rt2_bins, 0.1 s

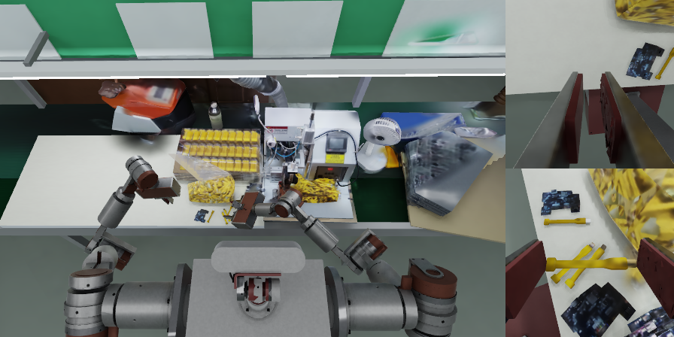R 433 122 67, 27 71 -65, 93 -36 0, 65. L 447 371 132, 0 -14 -99, 0 -99 14, 11. Camera -91 -1 1302, 51 2 -86, 1 -100 -2

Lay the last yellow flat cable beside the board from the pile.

0 127 145 116 127 129 127 88 128 128 128 128 128 128 223
